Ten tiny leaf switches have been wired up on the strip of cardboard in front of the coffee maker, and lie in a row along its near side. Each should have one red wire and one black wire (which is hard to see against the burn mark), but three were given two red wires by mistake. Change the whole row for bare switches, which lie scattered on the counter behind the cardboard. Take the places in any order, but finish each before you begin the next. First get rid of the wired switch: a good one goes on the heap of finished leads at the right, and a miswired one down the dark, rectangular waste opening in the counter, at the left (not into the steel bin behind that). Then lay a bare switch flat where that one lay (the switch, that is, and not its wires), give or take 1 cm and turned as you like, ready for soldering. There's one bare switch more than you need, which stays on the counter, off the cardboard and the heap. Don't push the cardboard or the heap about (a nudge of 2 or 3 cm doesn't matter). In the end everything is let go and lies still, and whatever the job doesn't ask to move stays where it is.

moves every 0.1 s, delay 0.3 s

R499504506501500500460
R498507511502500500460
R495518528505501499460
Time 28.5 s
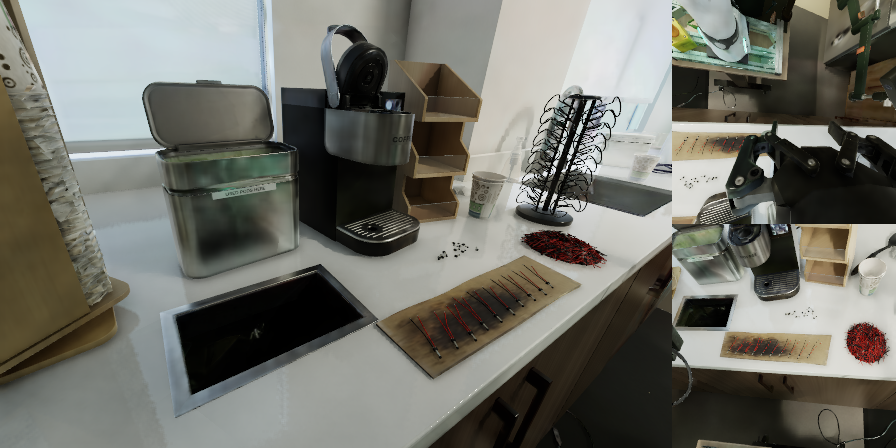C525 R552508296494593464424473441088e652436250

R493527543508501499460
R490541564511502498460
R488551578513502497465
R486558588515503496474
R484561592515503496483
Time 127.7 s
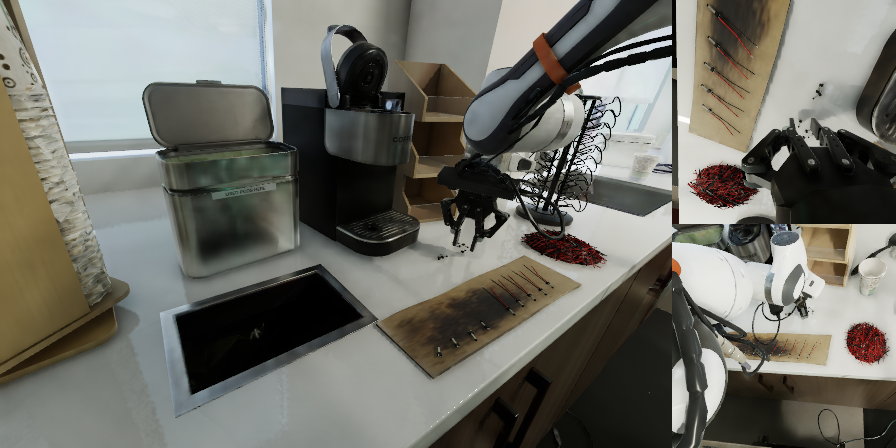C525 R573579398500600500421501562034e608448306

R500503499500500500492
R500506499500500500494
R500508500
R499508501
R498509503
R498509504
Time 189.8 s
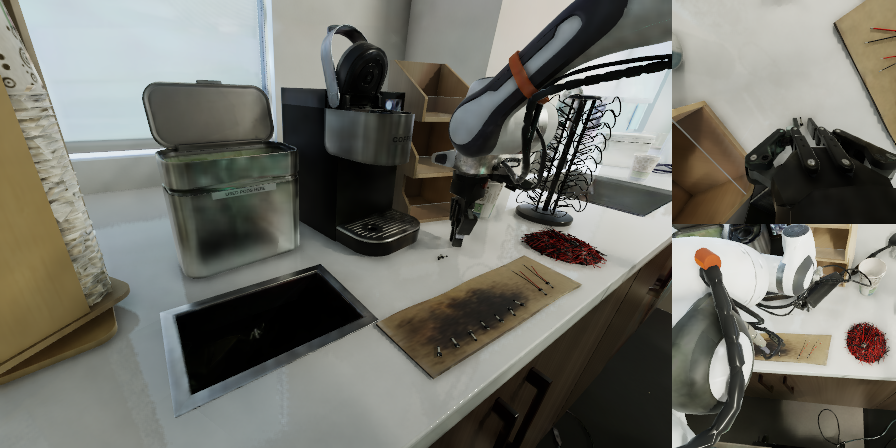C525 R573582409500600500487500401014e607454315

R500490500500500500495
R501481498500502500495
R502471496501503500495
R506471484501511500495
R510473473501519499495
R517481453500532498495
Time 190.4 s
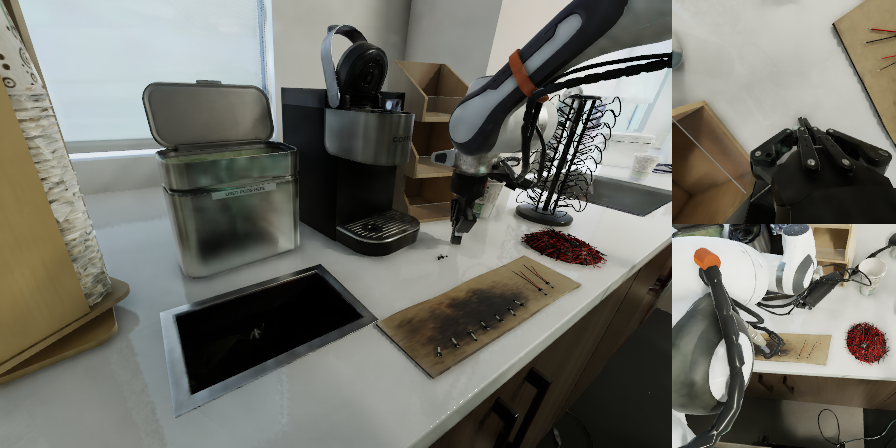C525 R572581409500600499487499401005e607453313

R522488437500541498495
R526491423501550498495
R529492417502554499495
R530492413503557499495
R530492412504557500495
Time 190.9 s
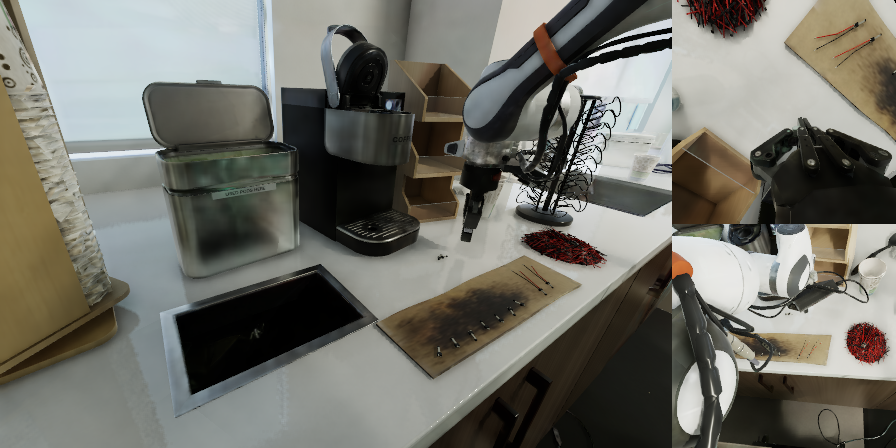C525 R576576397500600497451497413005e612446305

R526494420504552501495
R522497428504546502495
R516502445504535502495
R512507459504526502495
R506509475504516502495
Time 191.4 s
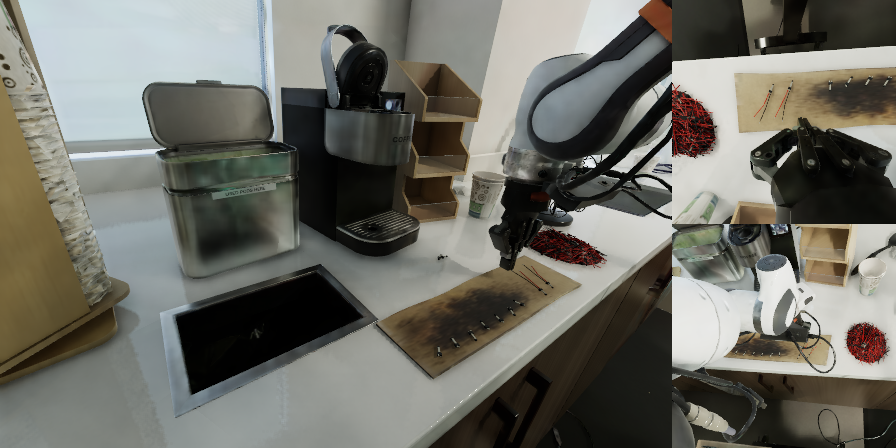C525 R585576369502600496407501462005e623437291

R502509486504509501495
R500506493503505501495
R499504497503503501495
R498503499503502501495
R498503499503502501495
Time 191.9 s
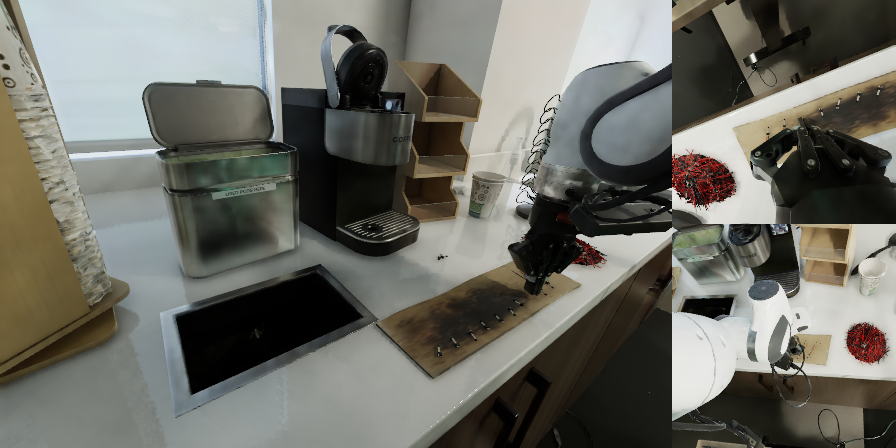C525 R589579360501600497402500482005e629435285

R498503499503502501495
R498503499503502501495
R498503499502502501495
R498502499
R499502498
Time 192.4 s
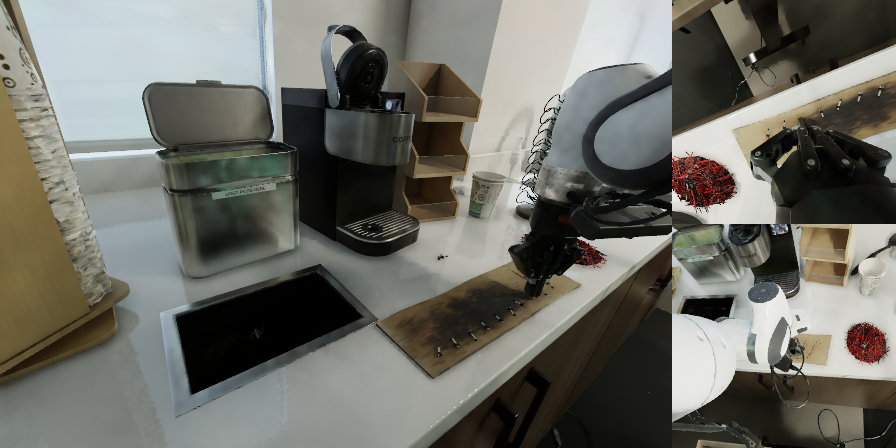C525 R589580360501600498402500482005e629435285

hold
hold
hold
hold
hold
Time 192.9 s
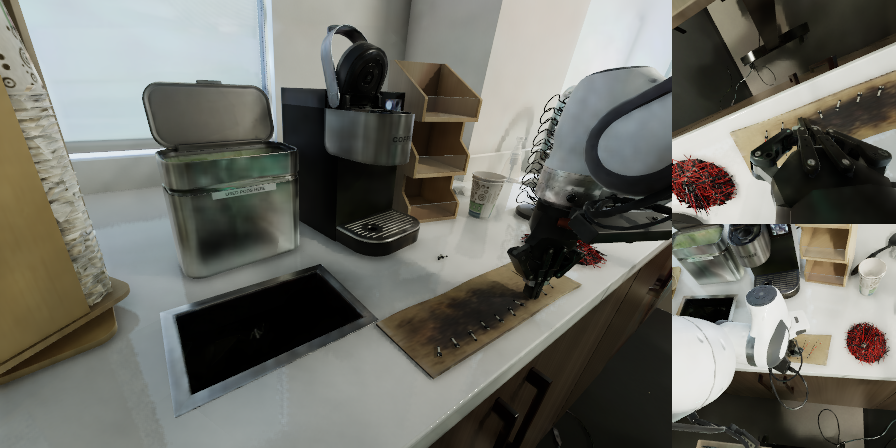C525 R588581359500600499401500484005e629435285

hold
hold
R500498501500499499518
R500498501500499499518
R500494501500500500517
R499489500500500500508
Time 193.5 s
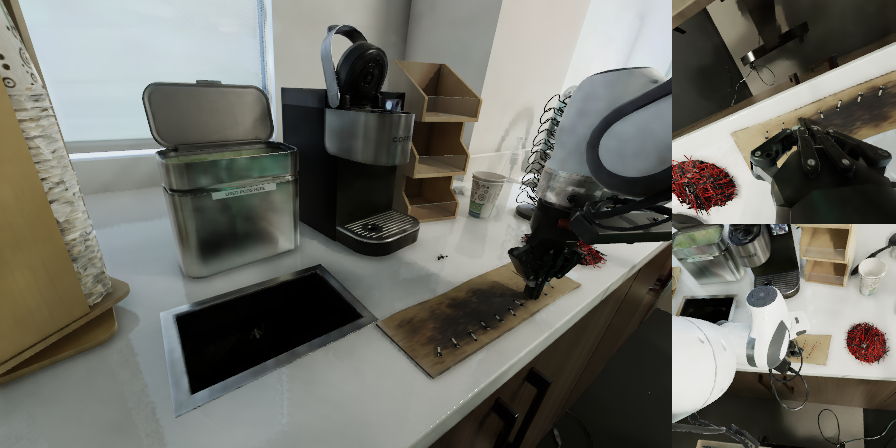C525 R588581359500600499401500484005e629435285

R502485501
R505482502
R516485504
R526490508
R527497508
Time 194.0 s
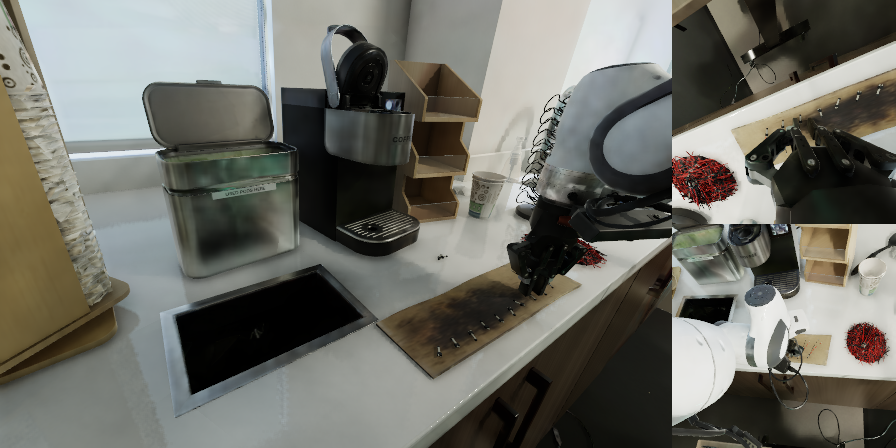C525 R588579360500600501401500483023e630434285

R524503506
R516507502
R509511499498498499500
R506511499
R504512500
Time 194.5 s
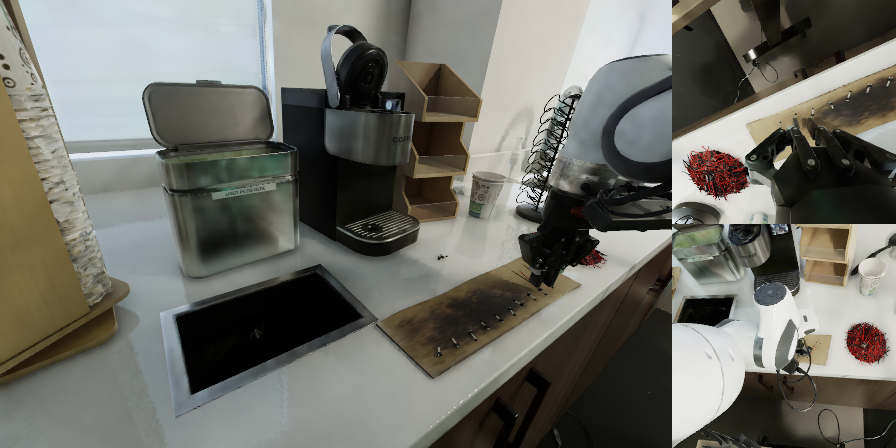C525 R595577363500600501401500486023e633434284

R503510501
R502509502
R501507502
R501506502
R501505502
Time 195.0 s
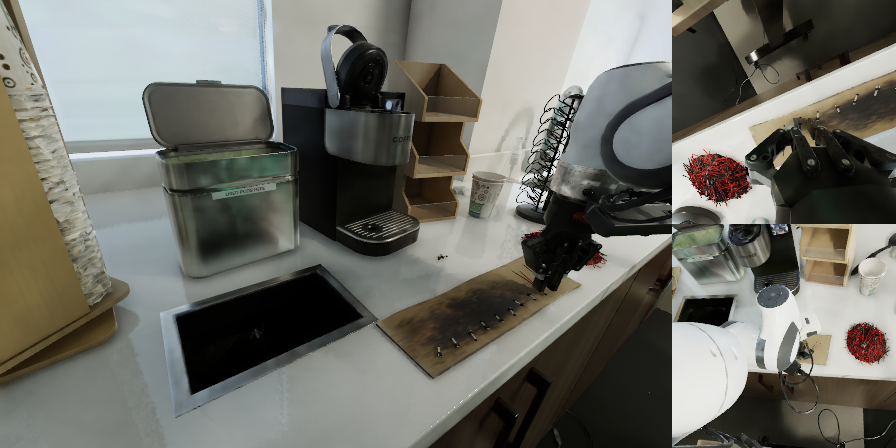C525 R596579362501600500401501485023e632434285

R501505502
R501504502
R501503502
hold
hold
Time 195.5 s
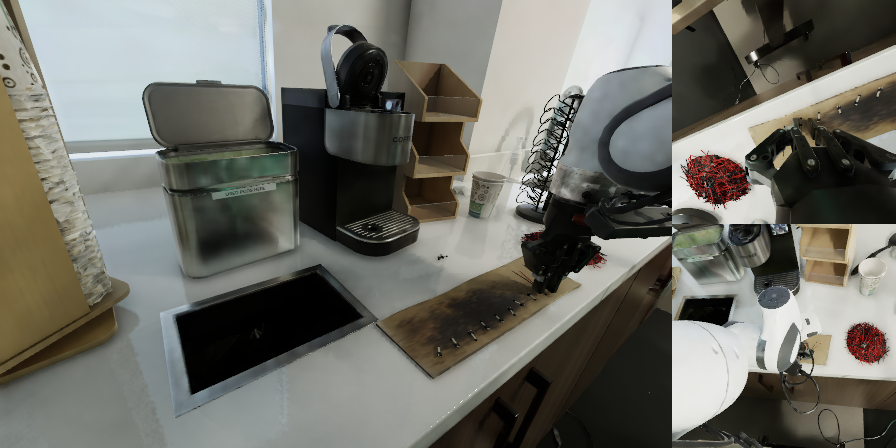C525 R596580362500600500401500484023e631435285

R498499501
R498499501
hold
hold
hold
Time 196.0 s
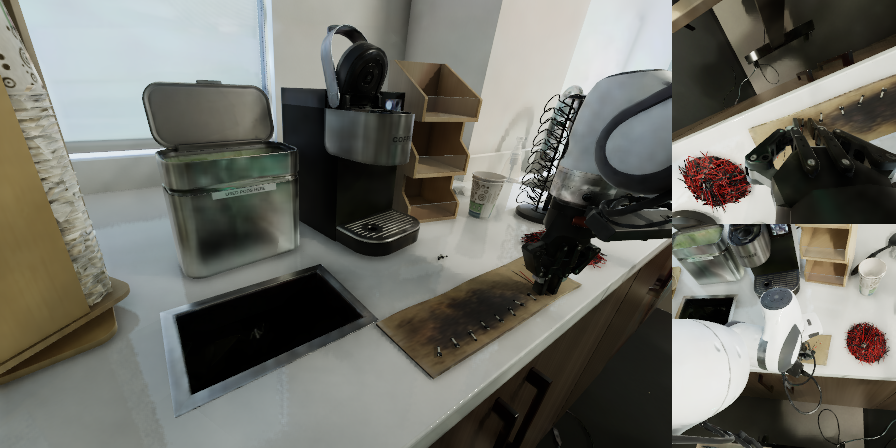C525 R596581363500600500401500484023e630435286

hold
hold
R500500499500500500477
R500500499500500500477
R500500499500500500480
R500499499500500500489
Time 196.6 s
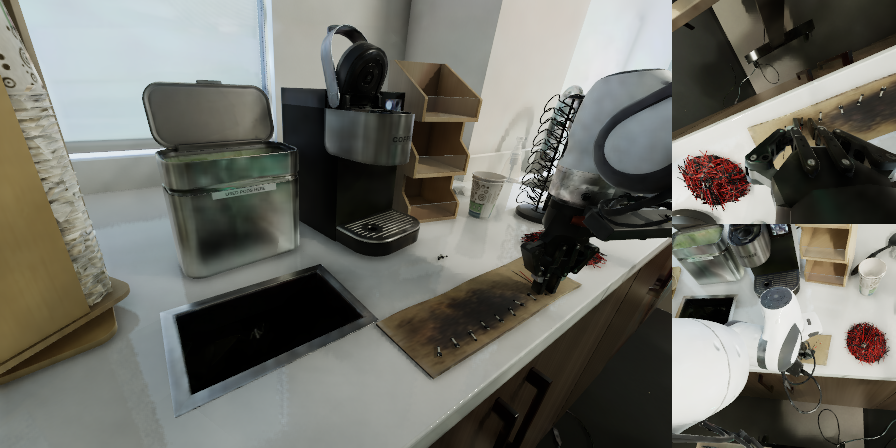C525 R596581363500600500401500484019e630435286

R500495499500500500495
R500490499
R501477500
R503465501
R512457507
R520453512
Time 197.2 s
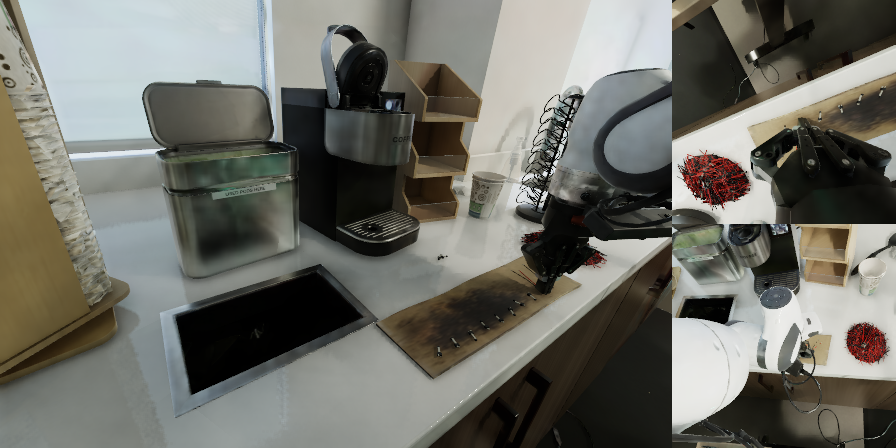C525 R596580363500600500401500484004e631434285

R536463524
R548473533
R561485544
R568493551
R570498556
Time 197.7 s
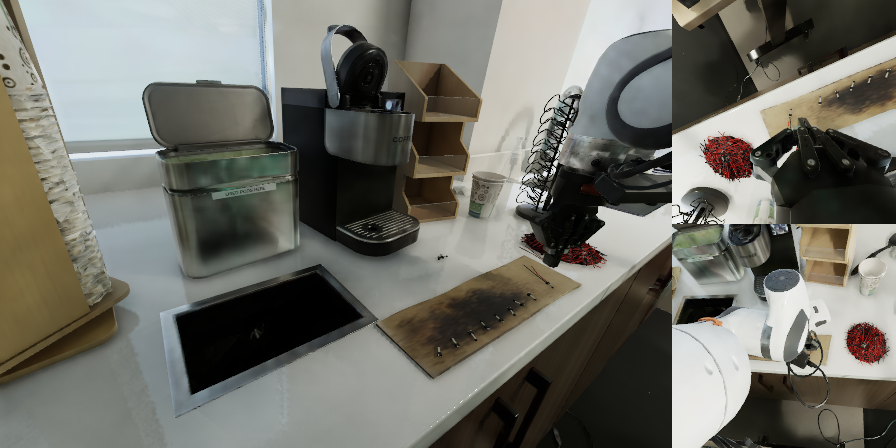C525 R602568371499600501401499485004e636434282

R569502559497499498495
R561505556497499498495
R553508551497498497495
R539513540497498497495
R529516530497498498495
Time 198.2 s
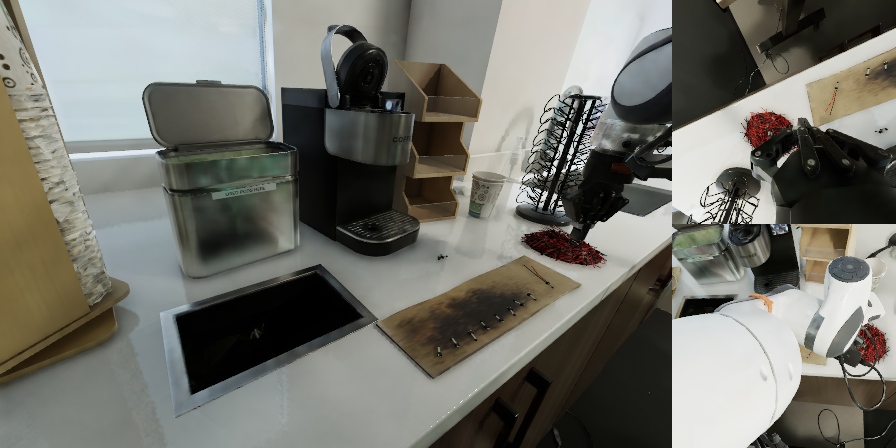C525 R628565390498600502401498485004e635436289

R517515518497498498495
R510511509
R505505504
R502500502
R501498501
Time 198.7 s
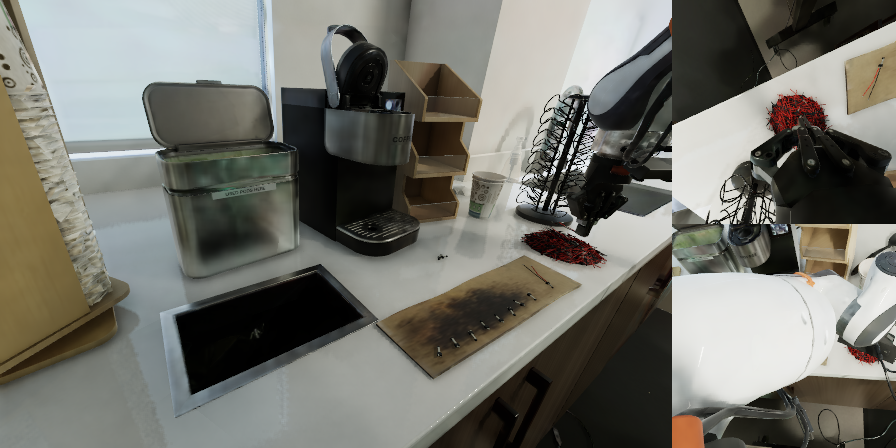C525 R638570401500600500401500484004e629440301

R501497500
R501497499
R502498499
R502499499
hold
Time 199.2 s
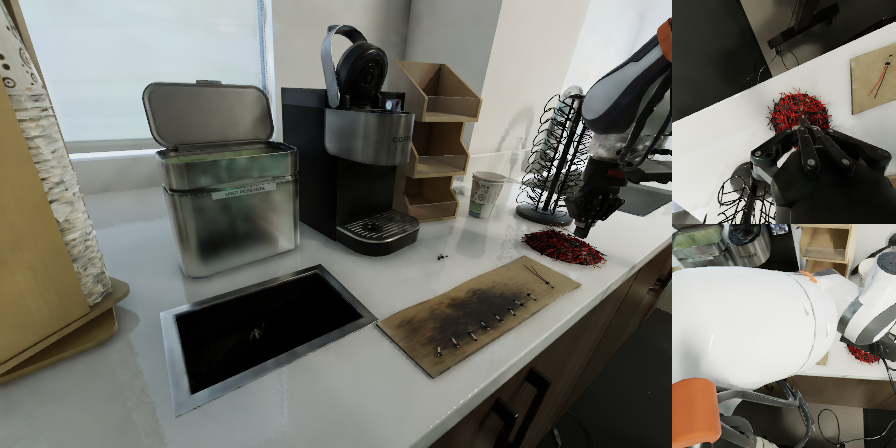C525 R638571402501600500401501483004e628441303

hold
hold
hold
hold
R499500500501500500518
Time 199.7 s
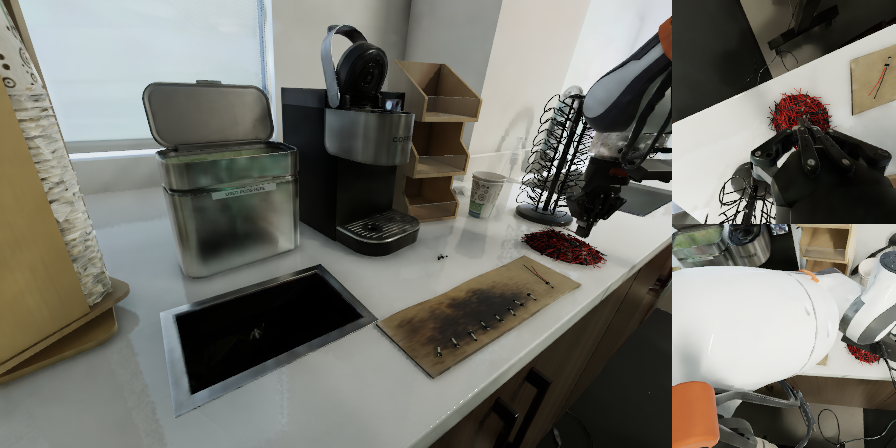C525 R639570401500600499401500483004e628441303

R499500500501500500518
R499496500501501500518
R499493500501501500509
R492493499501503500500
R486493498500505500500
R468493494500511500512
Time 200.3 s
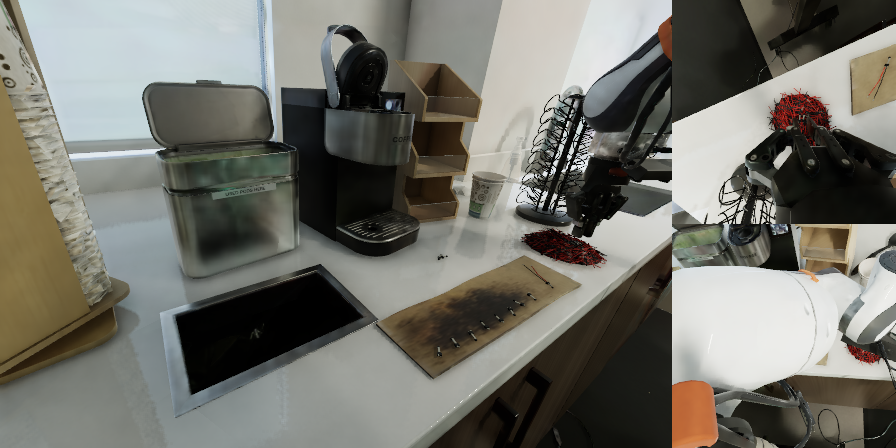C525 R639570401501600499401500483023e627441303

R455494492500515500512
R435494488500521500509
R423495485500526500500
R414496482500529500500
R412496480500530500500
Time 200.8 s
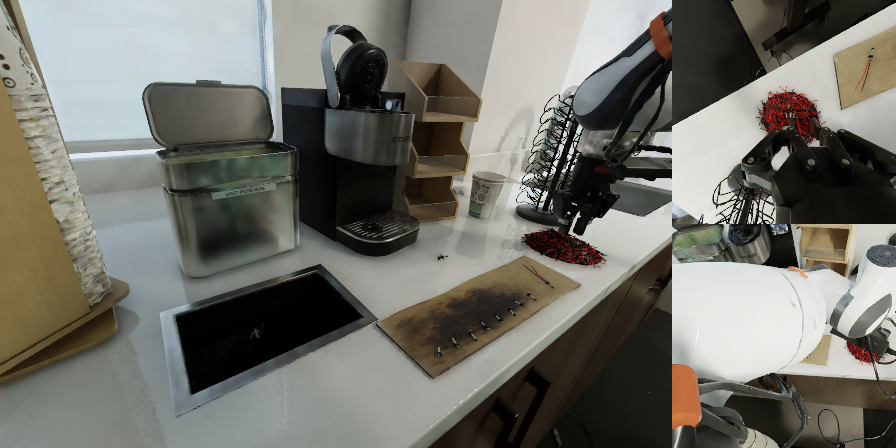C525 R628569401500600499400500495035e625441301

R413496481501531499500
R414495483501531499500
R415497486501531499500
R416501489501531498500
R425510491501529498500
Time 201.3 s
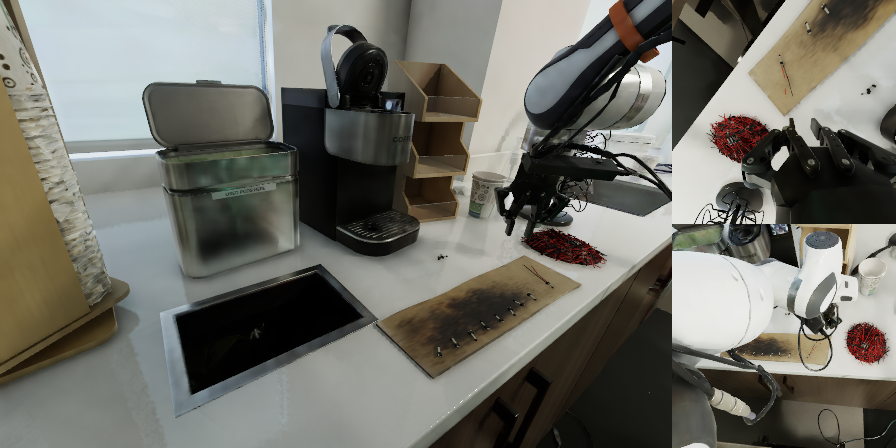C525 R593569395499600498405499530035e618441299

R432518494500527498500
R449525497500522498500
R461528501500517498500
R478525504501512499500
R488521507501508500500
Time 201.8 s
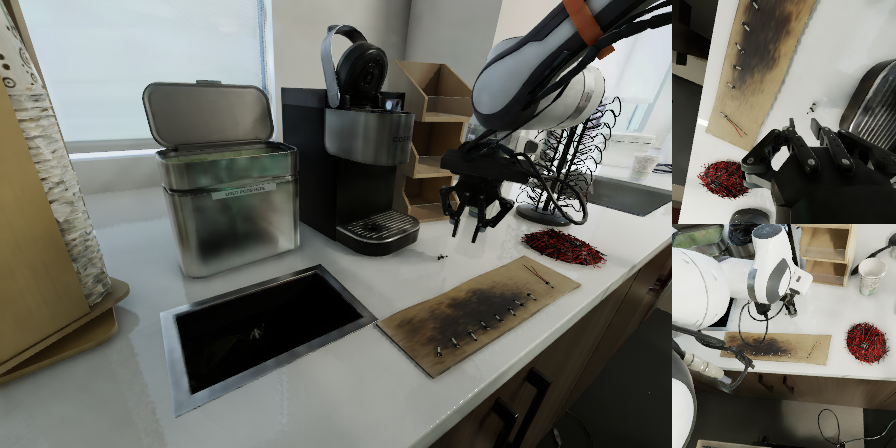C525 R564571389499600499419500559035e609443298

R494513507502505500500
R496507506502504500500
R496503505502503501500
R496502505502503501500
R497502504502503501500
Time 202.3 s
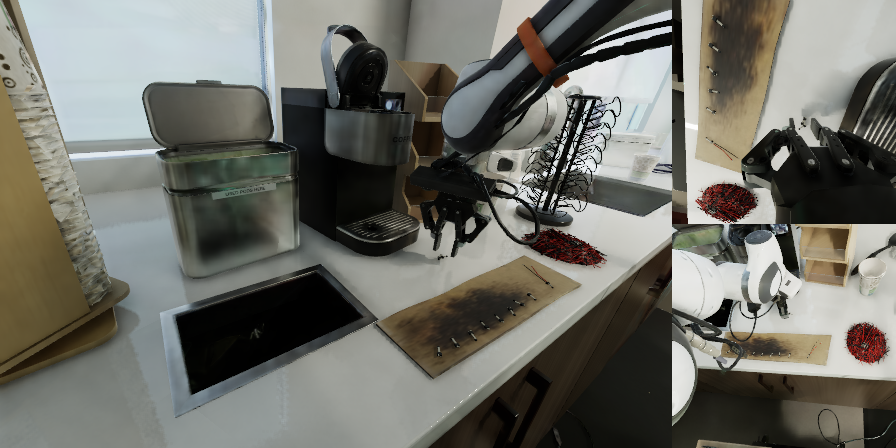C525 R559578389501600498424502565035e603447301

R497502504502503501500
R498503503
R499503502
R500502501
hold
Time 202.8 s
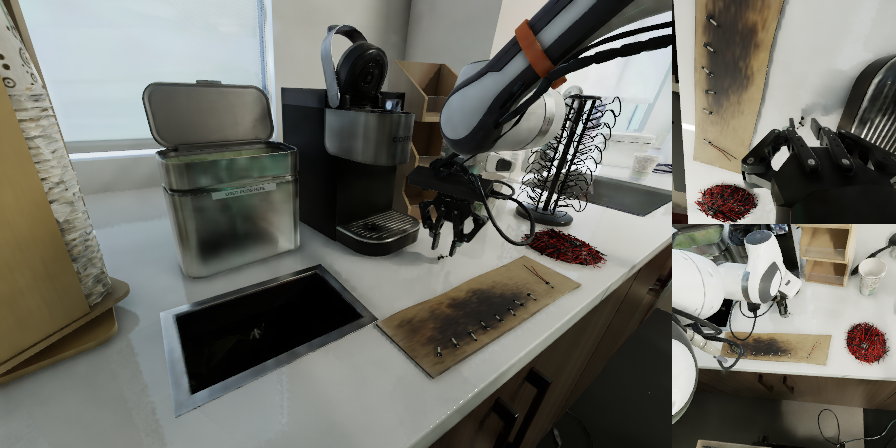C525 R558578390500600499425500566035e602447301

hold
hold
hold
R499500499500499500493
R497501498500499500493
